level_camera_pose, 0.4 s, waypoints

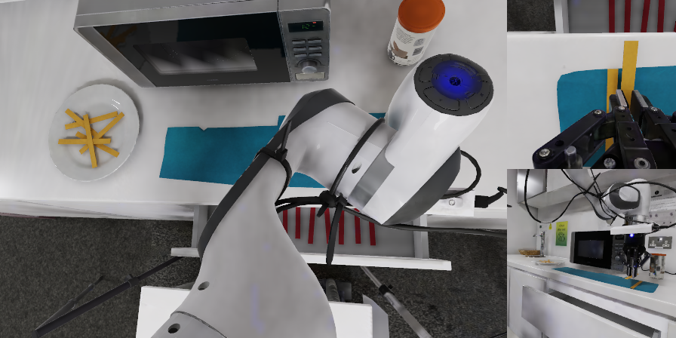R 122 662 136, 0 100 -3, -100 1 6, 12. Camera 714, -19 96 22, 98 20 0
R530666284500600497400501506012

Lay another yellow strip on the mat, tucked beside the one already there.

R539674287500600500400500505000
